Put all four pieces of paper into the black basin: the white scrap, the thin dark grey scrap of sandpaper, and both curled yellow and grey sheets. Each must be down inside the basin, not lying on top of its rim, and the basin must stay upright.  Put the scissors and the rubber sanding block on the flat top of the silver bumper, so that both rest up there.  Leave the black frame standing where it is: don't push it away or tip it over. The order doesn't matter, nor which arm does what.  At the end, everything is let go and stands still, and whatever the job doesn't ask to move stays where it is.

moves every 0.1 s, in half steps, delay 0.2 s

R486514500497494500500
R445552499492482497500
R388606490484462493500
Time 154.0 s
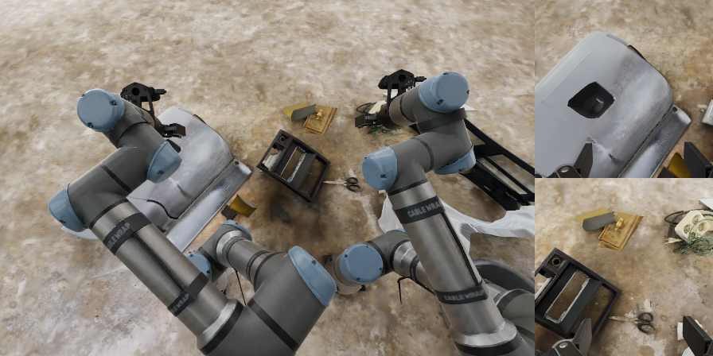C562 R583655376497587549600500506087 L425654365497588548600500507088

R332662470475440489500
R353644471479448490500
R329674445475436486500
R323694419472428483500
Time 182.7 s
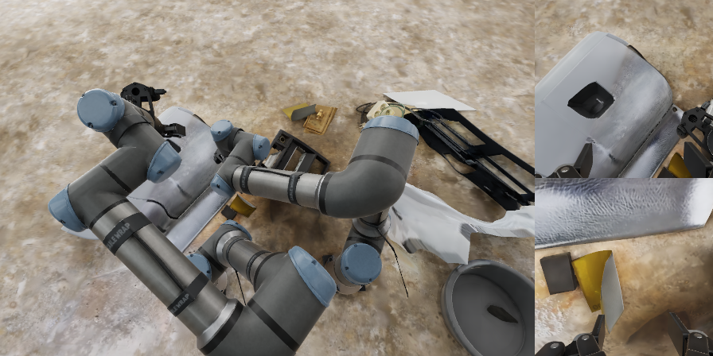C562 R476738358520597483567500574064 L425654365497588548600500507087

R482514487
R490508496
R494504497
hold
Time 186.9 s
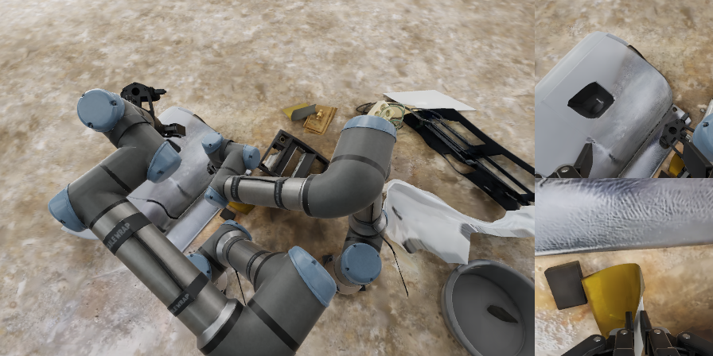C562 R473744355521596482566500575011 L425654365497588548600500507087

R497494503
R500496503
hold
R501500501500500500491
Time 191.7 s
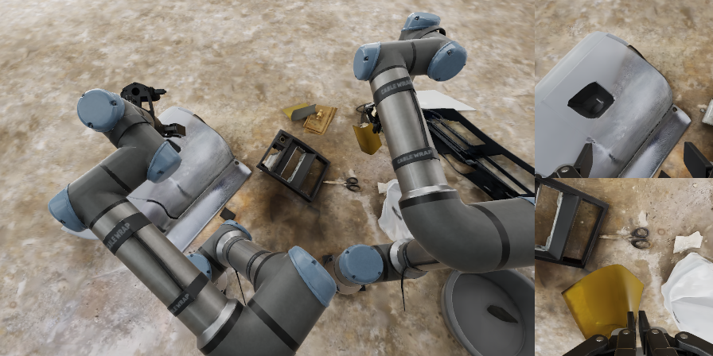C562 R599667377494596474599503489008 L425654365497588548600500507087

R718540401499564499492
R738546367499574499492
R690538387500560500492
R694540357500564500492
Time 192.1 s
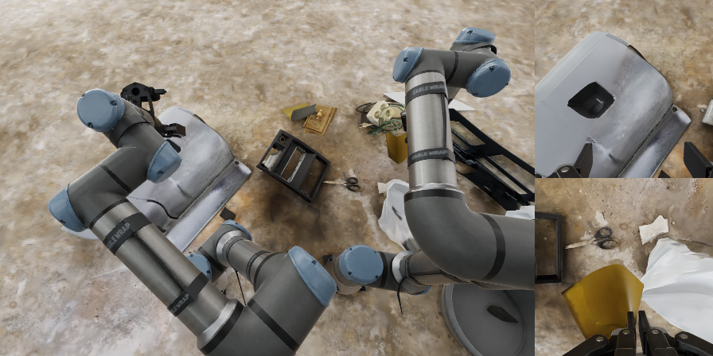C562 R625672368488596476593502463008 L425654365497588548600500507087

R693542331500568500492
R650534359499554501492
R654538326497562500492
R649542298497566500492
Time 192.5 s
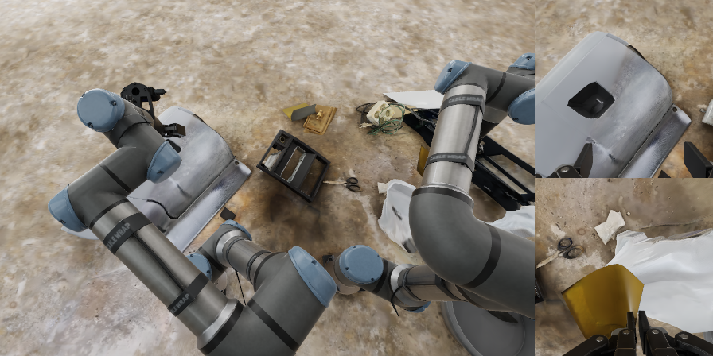C562 R649676350482596480579502439008 L425654365497588548600500507087

R616534333497554500492
R613538305499560499492
R602540282500564500492
R595542253500570500492
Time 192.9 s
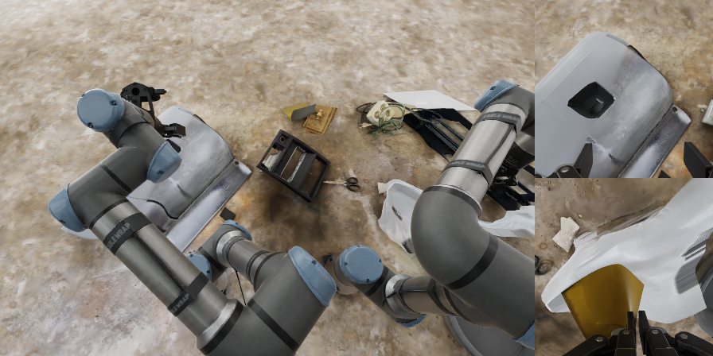C562 R665680329478596485562502421008 L425654365497588548600500507087

R570534301500556500492
R555536292499556501492
R539536292499554501492
R526536282499556501492
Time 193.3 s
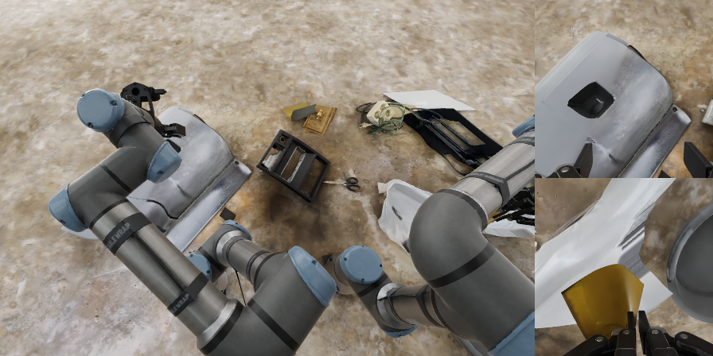C562 R676684303475596491539501408008 L425654365497588548600500507087

R513536284499556501492
R500532299499552501492
R492530325499546501492
R487524357500536500492
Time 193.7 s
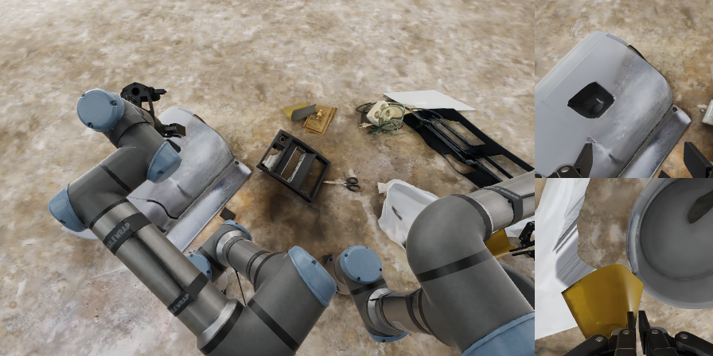C562 R680688277473596496517501401008 L425654365497588548600500507087

R487518397500526500492
R492514435500516500492
R494510463500510500492
R497506480
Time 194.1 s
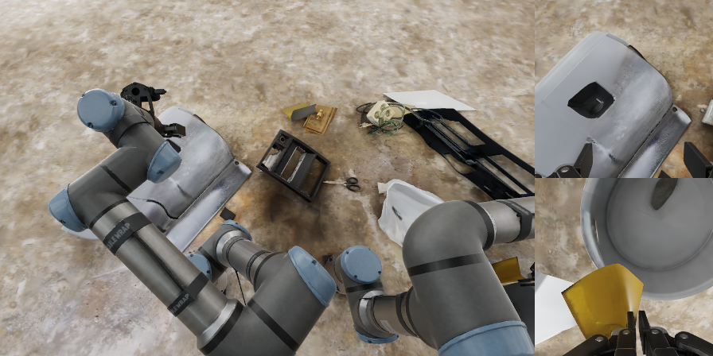C562 R678691261473596500502501400008 L425654365497588548600500507087

R499506490
R499504496
R500504497
hold
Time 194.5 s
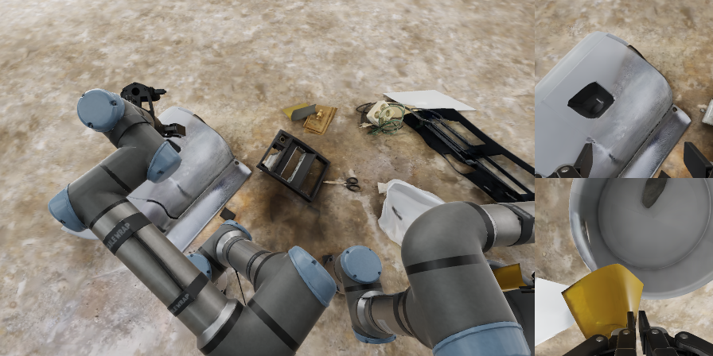C562 R678691259473596501500501400008 L425654365497588548600500507087

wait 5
R508514500
R530554496
R557614492500502500492
R581680485
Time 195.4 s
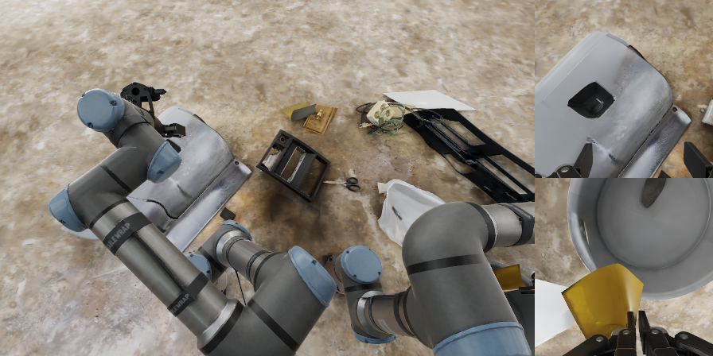C562 R679693259473596501500501400008 L425654365497588548600500507087

R591736478499506501492
R571698480
R561716476
R544718473499506499492
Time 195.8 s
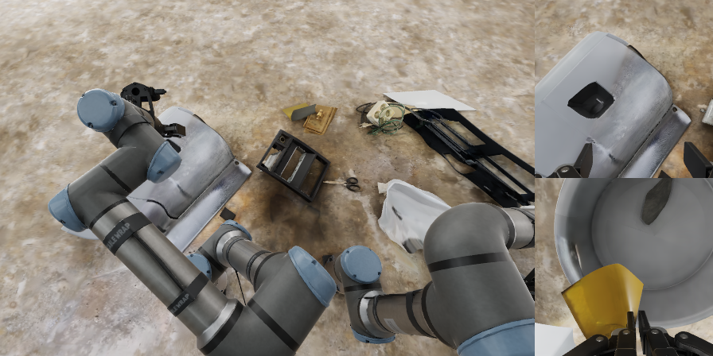C562 R688714257473596501499501400008 L425654365497588548600500507087

R533714473
R521680476
R511624483
R506574489
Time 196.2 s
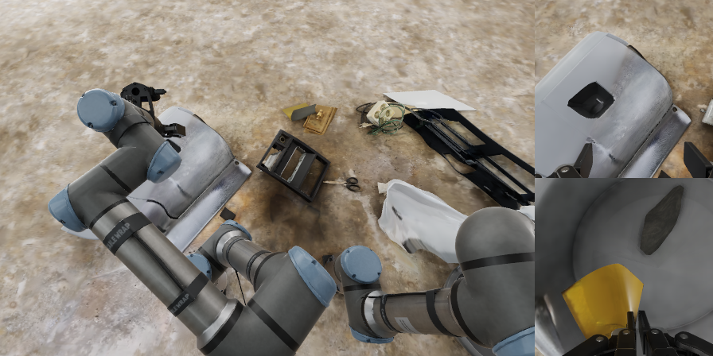C562 R694739254473596501496500400008 L425654365497588548600500507087

R501538493
R500518497
R500508497
hold
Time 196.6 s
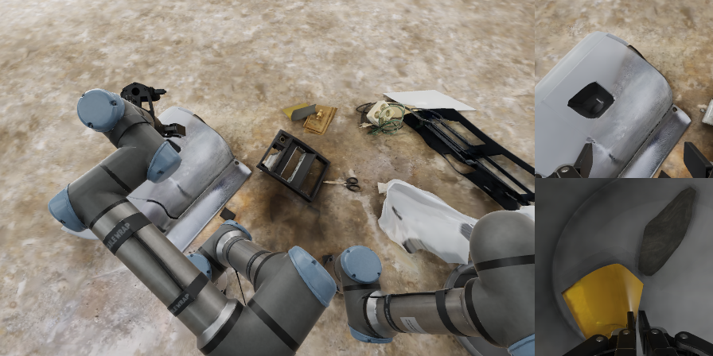C562 R694748253473596501496500400008 L425654365497588548600500507087

hold
hold
R497498500499500501540
R497498500500500503540
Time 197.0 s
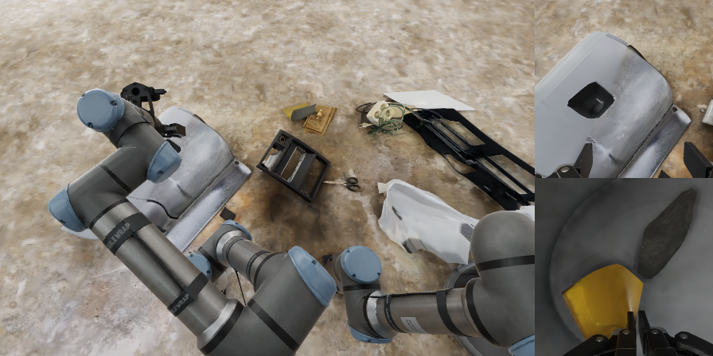C562 R695749253474596501496500400007 L425654365497588548600500507087

R497498500500500503540
R497498500500500503540
R501496501500500500540
R501494501500500500525
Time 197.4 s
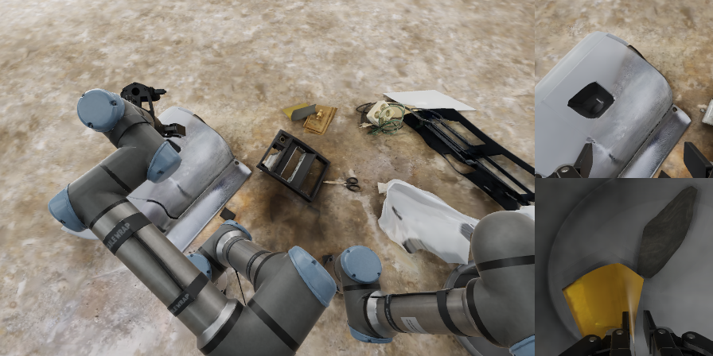C562 R694749252473596501496500400033 L425654365497588548600500507087

R501496501500500500511
R501496501500500500511
hold
hold
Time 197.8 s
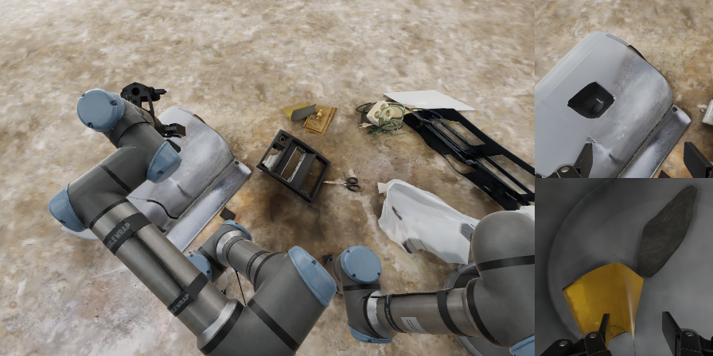C562 R694749252472596501496500400058 L425654365497588548600500507087

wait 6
R503490500
R506478500
R506478500
R508470500500500500506
R510466499500500500506
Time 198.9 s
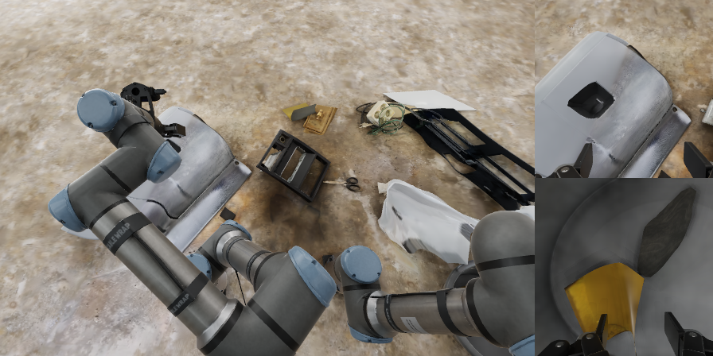C562 R695747253472596501496500400058 L425654365497588548600500507087

R511460500500500500506
R513456499500500500506
R513454499
R513452499
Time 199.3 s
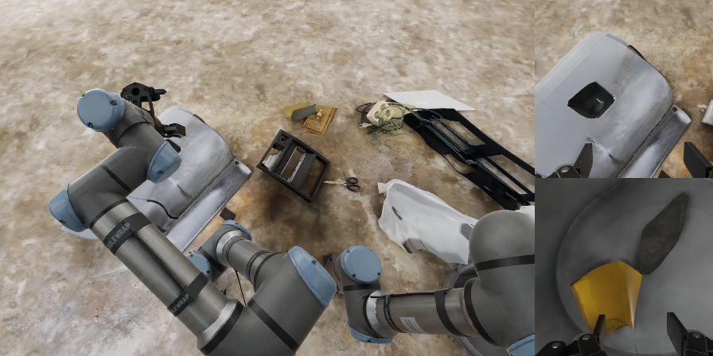C562 R696743253473596501496500400064 L425654365497588548600500507087

R510458499
R507470499
R504482499
R503490497
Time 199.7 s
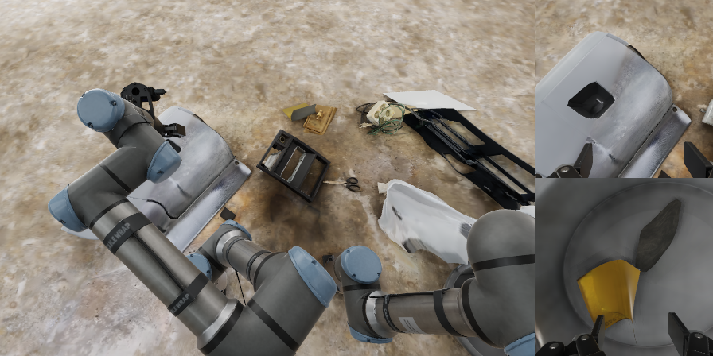C562 R697738253473596501496500400064 L425654365497588548600500507087

R501494499
hold
hold
hold
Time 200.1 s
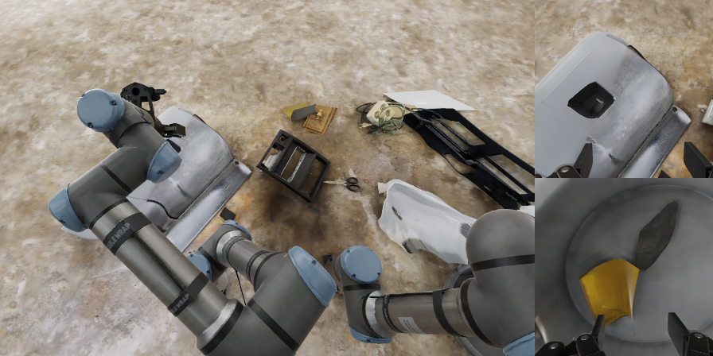C562 R698737252473596501496500400064 L425654365497588548600500507087

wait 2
L500506500
L501522504499496496500
L504546507494490492500
L507576513489484486500
L513610516486476480500
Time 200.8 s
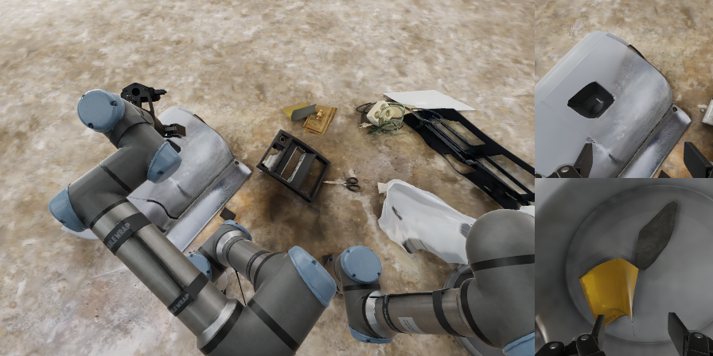C562 R698737252473596501496500400064 L425656365497588548600499507087

L521642516480470477500
L533670513477464475500
L544694507473460473500
L557714497470454473500
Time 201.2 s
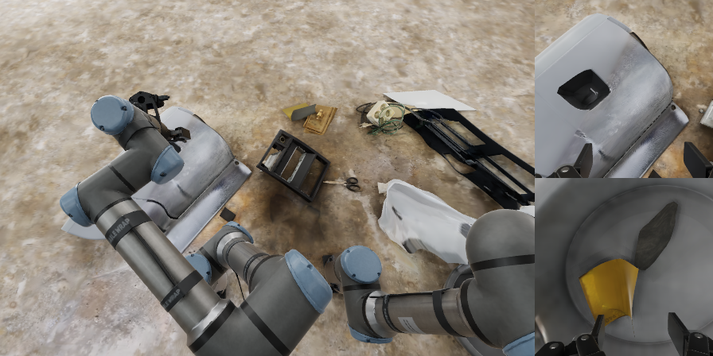C562 R698737252473596501496500400064 L427669367500591542598491518087

L568728486466452474500
L581736470465448479500
L588738452463446480500
L593736435463446486500
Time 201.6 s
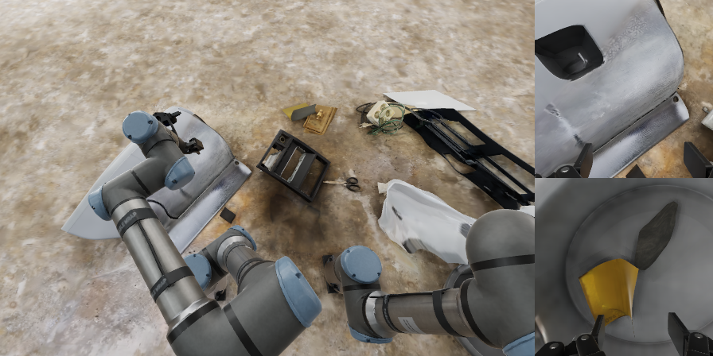C562 R698737252473596501496500400064 L434695367504595531591484538087

L595726420465446490500
L592712405466448494500
L586694397467452499500
L579674393470456501500
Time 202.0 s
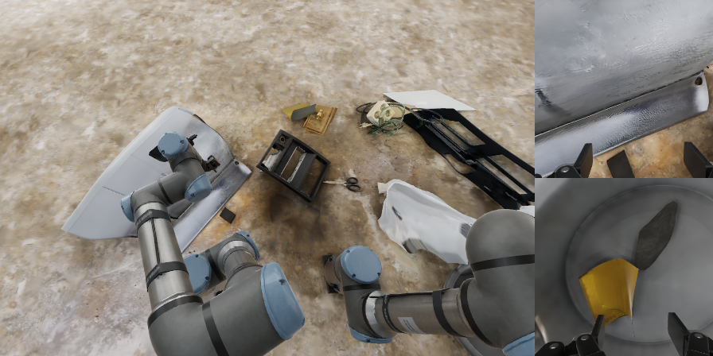C562 R698737252473596501496500400064 L445723360505598517579486560087

L568650393473460504500
L557624401479466504500
L545598415483472506500
L531570435487480504500
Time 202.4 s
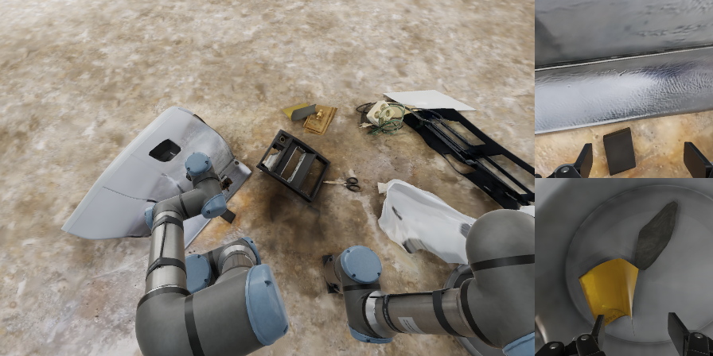C562 R698737252473596501496500400064 L454744347502600505567495574087

L520544458493488504500
L511524475496492501500
L506512486
L503506494
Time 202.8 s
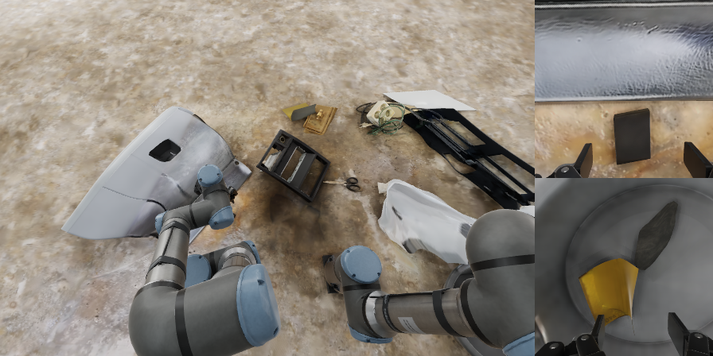C562 R698737252473596501496500400064 L458752340500600501561499579087

L501504496
hold
hold
hold
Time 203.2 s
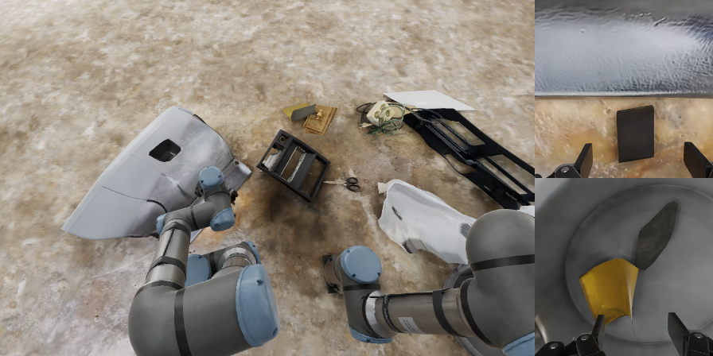C562 R698737252473596501496500400064 L458752339500600500560500580087

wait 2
L500508503500500500476
L499518504500498500476
L500528506500498500476
L500534506
L499536504500498500487
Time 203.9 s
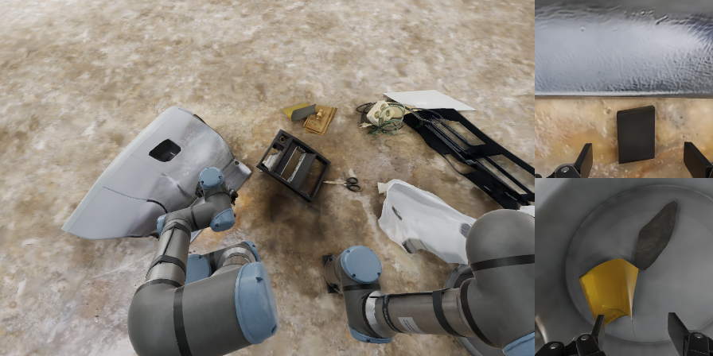C562 R698737252473596501496500400064 L458754339500600500560500580077

L500534503
L499530501
L500526500
L500520500500500500460
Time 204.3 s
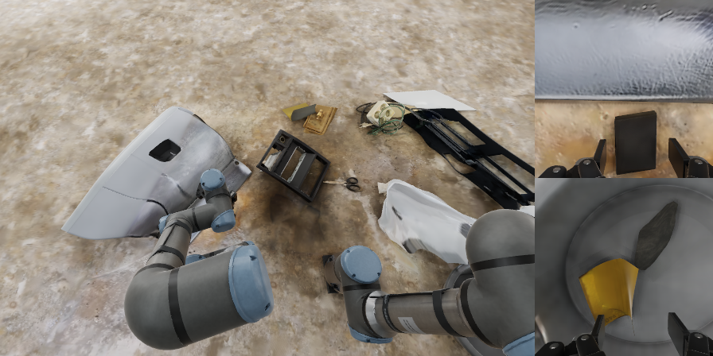C562 R698737252473596501496500400064 L458758340500600500559500581063

L500512500500500500460
L500506500500500500460
hold
L500502500500500500460
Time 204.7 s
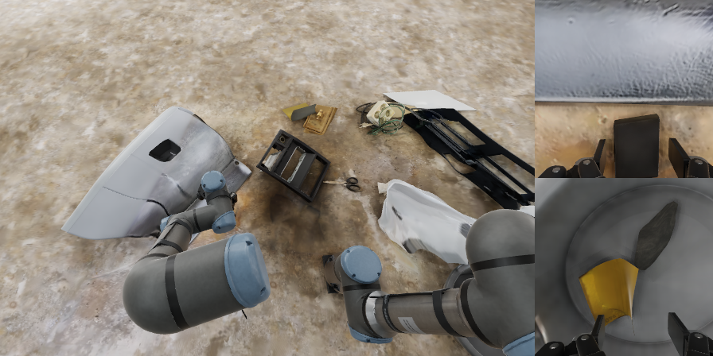C562 R698737252473596501496500400064 L458760340500600500559500581053

L500500500500500500460
L500500500500500500460
L500500500500500500460
hold
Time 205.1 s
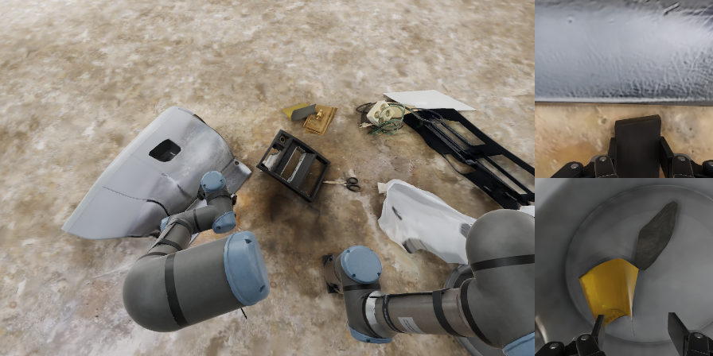C562 R698737252473596501496500400064 L458760340500600500559500581043

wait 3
L501490499
L503480494
L506470492
L506462492
L506460492
L507458490
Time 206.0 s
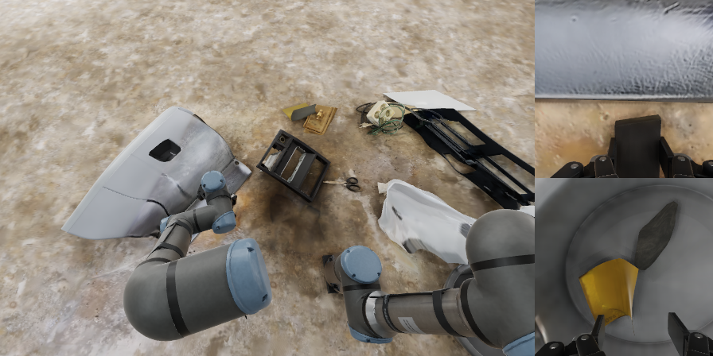C562 R698737252473596501496500400064 L458758339500600500559500581043

L504468493
L504478496
L501486499
L500492500
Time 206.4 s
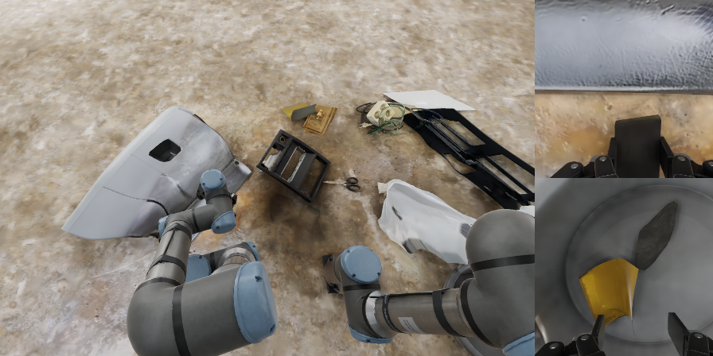C562 R698737252473596501496500400064 L459754337500600500559500581043

L500496500
L500496503
L500498503
hold
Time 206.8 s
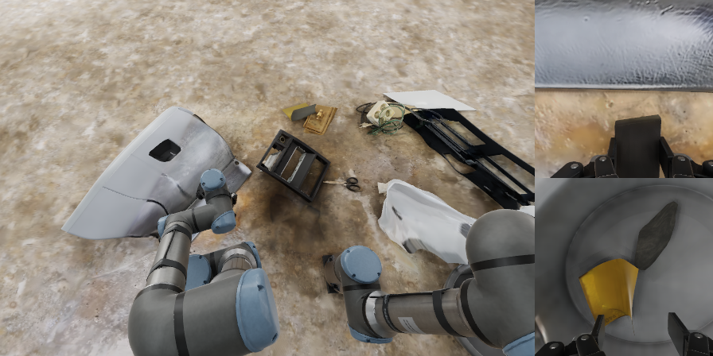C562 R698737252473596501496500400064 L459753337500600500559500581043

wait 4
L491486514
L470450549500494500490
L439400595500490500490
L406348633500484500490
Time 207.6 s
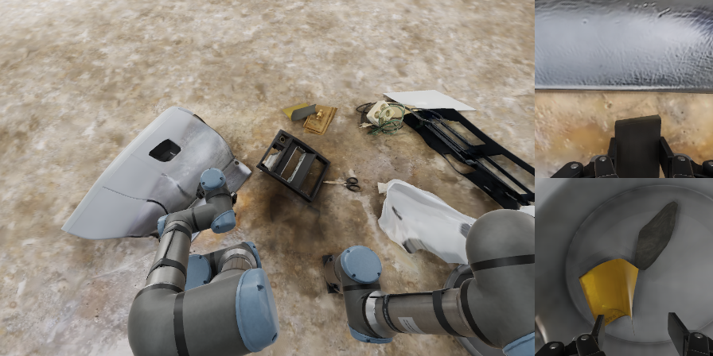C562 R698737252473596501496500400064 L459752339500600500559500581043

L385310648500482500490
L405342617500486500490
L407344602500486500490
L426374573500488500490
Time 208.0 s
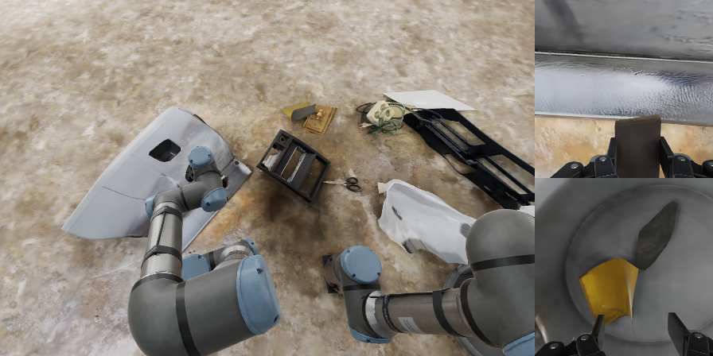C562 R698737252473596501496500400064 L448734355500600500554500584043

L446410548500492500490
L466442528
L480470514
L492486506
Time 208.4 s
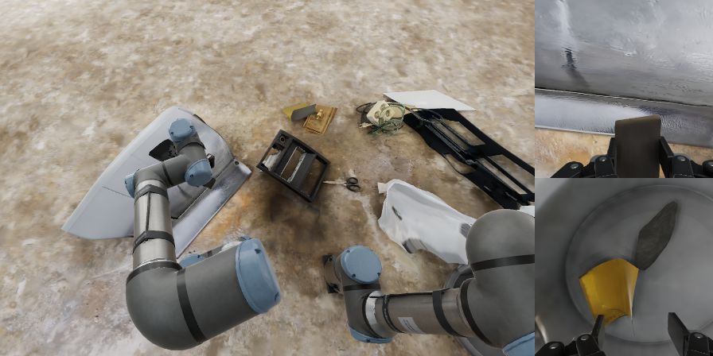C562 R698737252473596501496500400064 L440720363500600500550500587043

L496494501
hold
hold
hold
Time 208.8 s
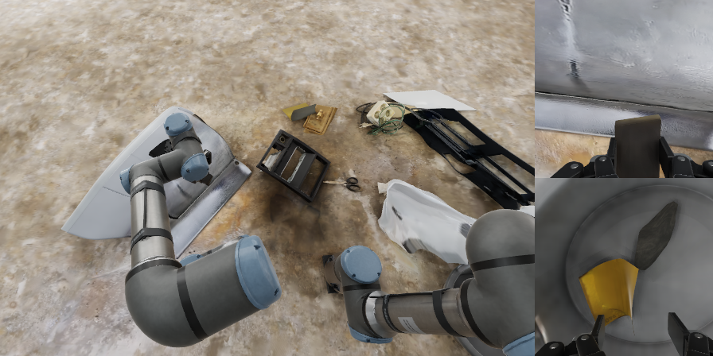C562 R698737252473596501496500400064 L439718364500600500549500587043

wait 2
L494496511
L473480544
L443456593500502500490
L406436647
L372426692500504500490
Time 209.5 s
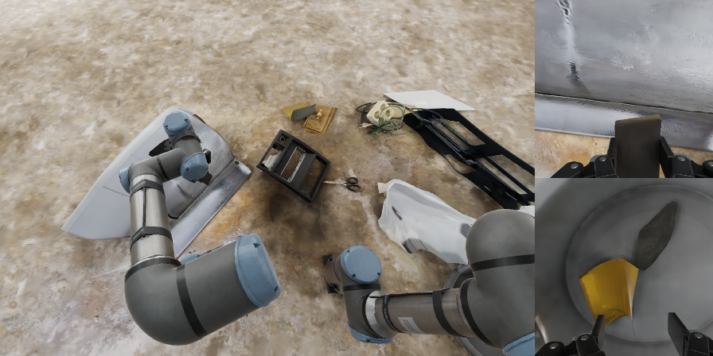C562 R698737252473596501496500400064 L437717366500600500550500587043

L392440661
L375446678500504500490
L365456685500506500490
L355466692
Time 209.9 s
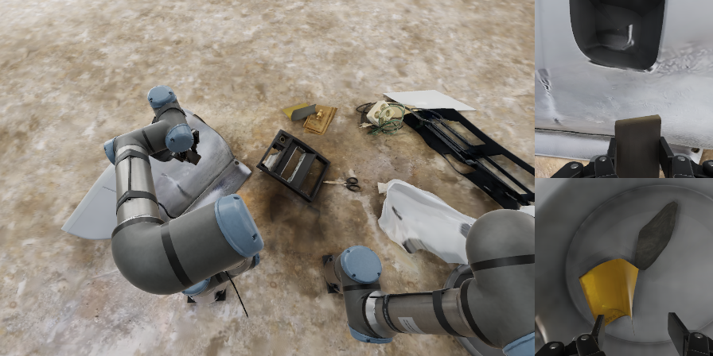C562 R698737252473596501496500400064 L424709387500600500551500586043

L361478681
L387488644
L423496596
L455500556
